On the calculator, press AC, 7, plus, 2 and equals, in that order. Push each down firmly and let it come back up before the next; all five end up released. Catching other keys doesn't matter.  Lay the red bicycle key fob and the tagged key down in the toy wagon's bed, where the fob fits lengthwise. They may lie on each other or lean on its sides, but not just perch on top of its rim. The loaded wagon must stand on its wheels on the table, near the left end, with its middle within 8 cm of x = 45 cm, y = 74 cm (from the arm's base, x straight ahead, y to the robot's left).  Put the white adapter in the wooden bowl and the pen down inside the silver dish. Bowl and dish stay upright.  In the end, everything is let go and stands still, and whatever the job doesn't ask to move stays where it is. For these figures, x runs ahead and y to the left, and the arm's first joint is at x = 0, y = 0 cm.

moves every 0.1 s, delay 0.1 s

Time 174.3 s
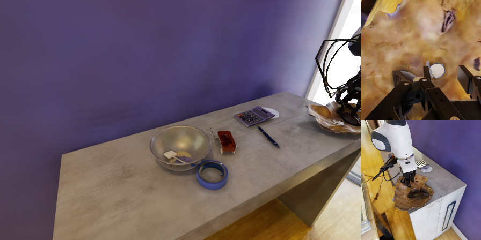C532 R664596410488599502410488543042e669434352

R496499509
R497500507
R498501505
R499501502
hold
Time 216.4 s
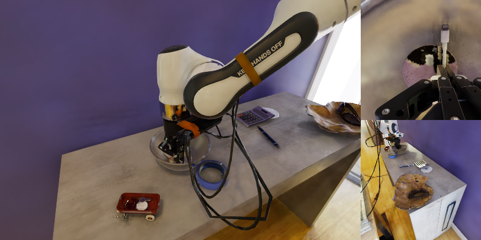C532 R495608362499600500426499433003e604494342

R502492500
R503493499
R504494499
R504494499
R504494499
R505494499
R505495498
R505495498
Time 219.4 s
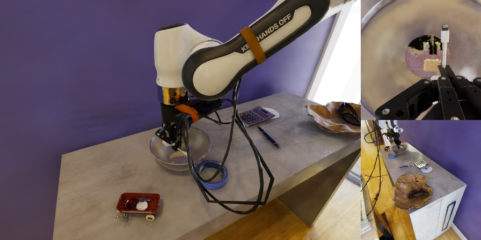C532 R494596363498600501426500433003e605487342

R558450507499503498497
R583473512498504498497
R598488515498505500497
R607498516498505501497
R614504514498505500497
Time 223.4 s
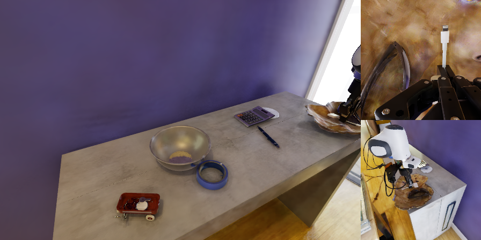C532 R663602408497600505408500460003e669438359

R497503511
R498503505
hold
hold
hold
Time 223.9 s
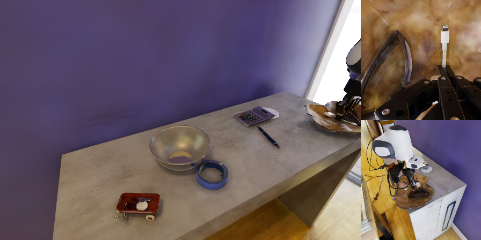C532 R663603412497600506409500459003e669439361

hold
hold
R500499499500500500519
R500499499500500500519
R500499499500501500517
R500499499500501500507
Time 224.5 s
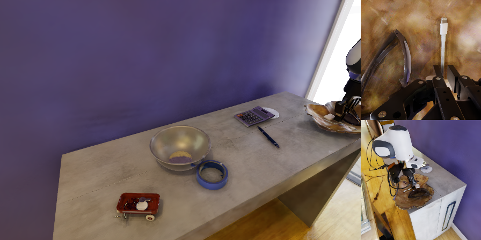C532 R662603412497600506409500459018e669439361

R500493499
R500487499
R499472499
R496458499
R476448501500500500479
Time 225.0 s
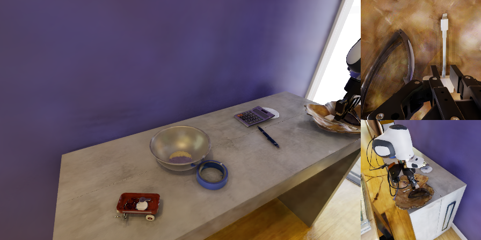C532 R663601413498600506409500459021e668438359

R458443501500501500479
R436457501499501500482
R424473502499502499492
R419489507498502498500
R419499512498502497500
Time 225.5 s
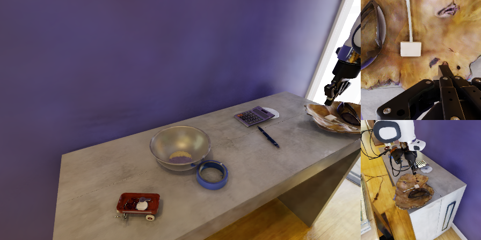C532 R645586416497600506409500459000e667432346

R420505517498502496500
R420509520498502495500
R420511521498503495500
R420512522498503494500
R419512523498502494500
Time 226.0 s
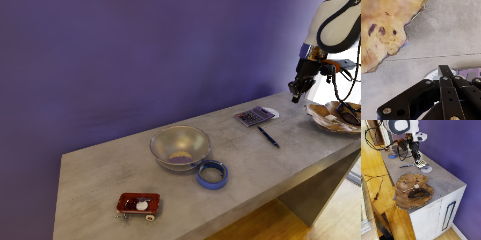C532 R613585421498600504408500460000e655437349

R419511524499502494500
R420513525499502494500
R420515525500502494500
R428521524500502494500
R435526523501502494500
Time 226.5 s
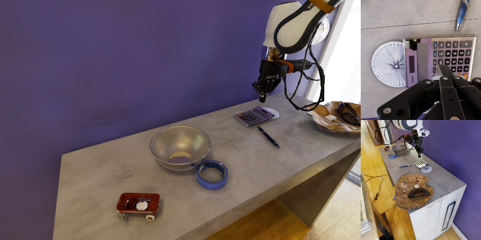C532 R582587427500600501408501461000e640447355

R450529520501501495500
R461529517501501495500
R476522514501501495500
R485515511501502496500
R493508507502502496500
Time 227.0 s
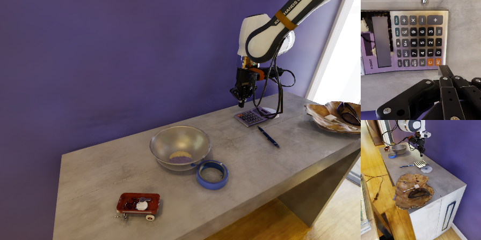C532 R565595431502600501408502461000e629460360

R498504504502501496500
R501501502501501496500
R502501501501501496500
R503501501501501496500
R503501501502501496500
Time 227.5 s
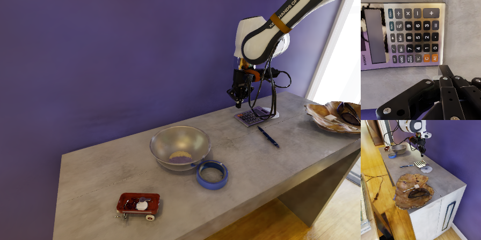C532 R563597432502600501408502461000e628463361

R503502501502501497500
R502501501
R502501501
R502500501
hold
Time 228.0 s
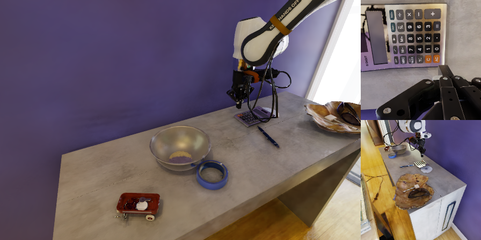C532 R564597432505600502408505462000e627463361

hold
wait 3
R500506500
R500513501
R500517501
R499520502
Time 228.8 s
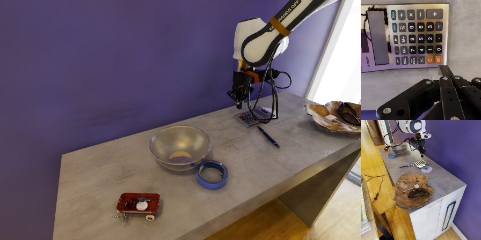C532 R564598432506600502408506462000e627464361

R498518503
R497515504
R497512503
R497510502
R498509501
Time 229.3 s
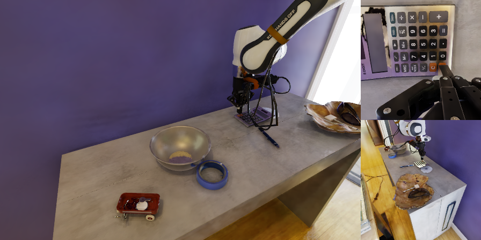C532 R565604432507600502408507462000e625467362

R498509501
R499509500
R499509499
R499508499
R500507498
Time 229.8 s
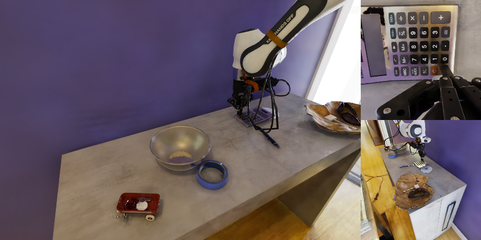C532 R566606432507600502408507462000e625468362

R499505498
R499505498
R499504498
R499504498
R499504498
R499504498
R500504498
R500504497
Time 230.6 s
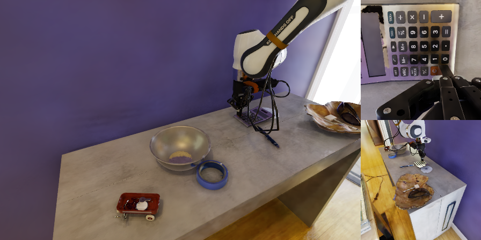C532 R565607432506600503408507462000e624468362

R501504496
R501504496
R501504496
R501504496
R501504496
R501499498
R501494499
R502489499
R502483498
R507480500
R513478502
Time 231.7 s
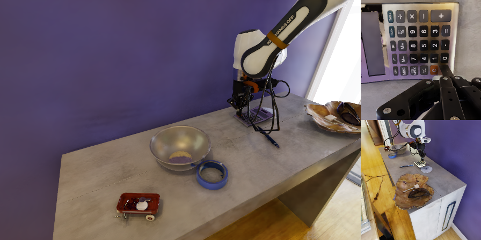C532 R565606433506600503408506462000e625468362

R526480498
R536483494
R537486491
R533488489
R521491492
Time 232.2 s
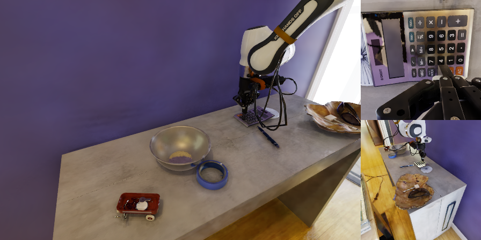C532 R573604433505600503407506464000e628464362

R511494496
R503496500
R500498503
R499499504
R499502503
R500504503
R501505502
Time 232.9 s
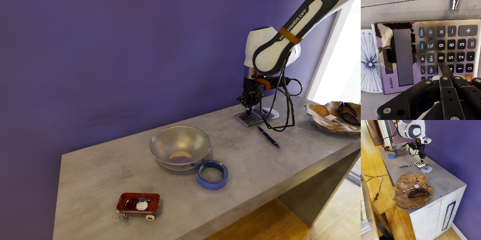C532 R576605432506600503407506464000e629462362

R501505501
R501504500
R502503500
R502504499
R502504499
R502504499
R502504499
R502504499
R502504499
R502504499
R502504499
R502504499
R502504499
R502504499
R502504499
R502504499
R502504499
R502499499
R501494499
R502489499
R502483498
R498481490
R495479481
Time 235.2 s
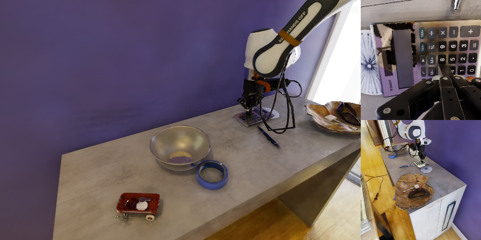C532 R576606432505600503407506464000e629462362

R497482465
R500485453
R503488453
R506490459
R505492475
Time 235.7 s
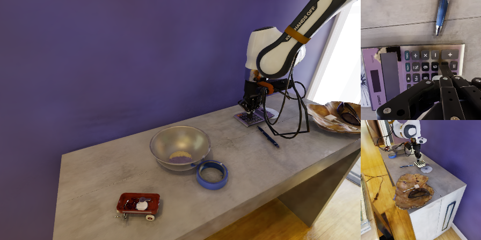C532 R574604420505600502408506462000e629458358

R504494489
R501496499
R498498503
R498499503
R499502503
R499504502
R500505501
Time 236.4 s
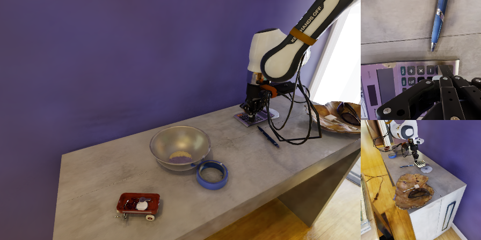C532 R574605416505600502408506462000e629457356

R501505500
R501504499
R501503499
R502504498
R502504498
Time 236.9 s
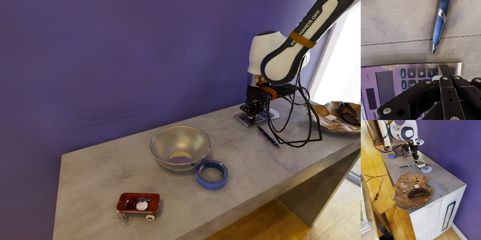C532 R575607416505600503408506462000e628458356

R502504498
R502504498
R502504498
R502504498
R502504498
R502504498
R502504498
R502504498
R502504498
R502504498
R502504498
R502504498
R502499499
R502494499
R502488499
R502483499
R497480509
R491478518
R490481525
R490485530
R493491527
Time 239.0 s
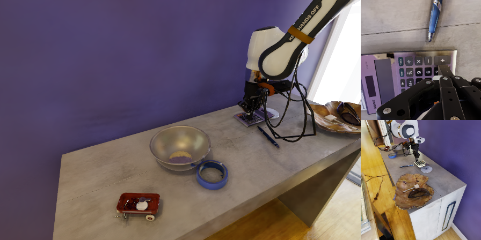C532 R572603420504600504407505463000e629458356

R495497523
R497503516498498498500
R498506511498498498500
R499507507498497498500
R499506505498497499500
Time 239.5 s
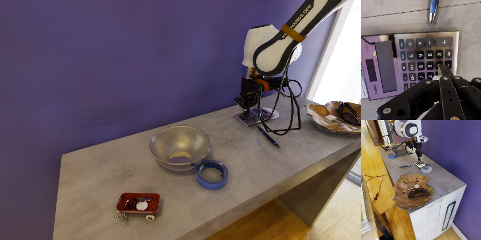C532 R571603425504600504407505464000e628460359

R500505503498497499500
R501505503
R501504502
R500504502
R500504502
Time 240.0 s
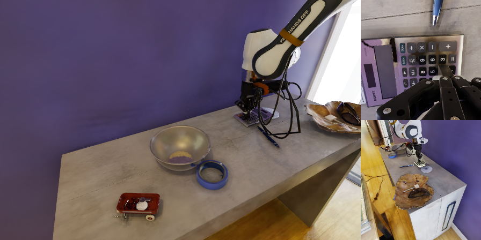C532 R572606425505600503407506464000e627461359

R500504502
R500504502
R501504502
R501504502
R501504502
R501504502
R501504502
R501504502
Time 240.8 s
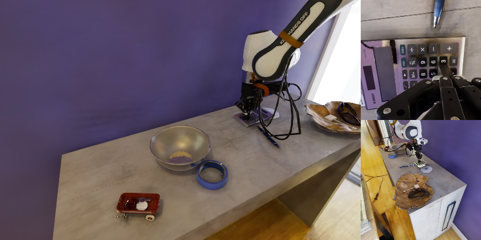C532 R572607424505600502407506463000e627462359

R501504502
R501504502
R501504502
R501504502
R501504502
R501504502
R501504502
R501504501
R501499500
R501494499
R502489499
R502483498
R498480498
R495478496
R496481489
R499484483
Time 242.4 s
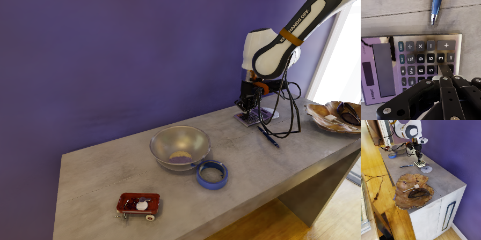C532 R570605425504600503407505462000e628461359

R502488481
R505490481
R503492487
R501493494
R498495499
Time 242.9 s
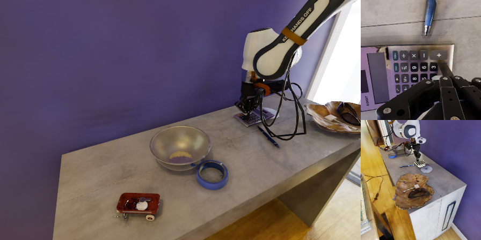C532 R570605420504600502408505461000e628460358

R497497501
R497499501
R497501501
R498503500
R498503500
R499503500
R499503499
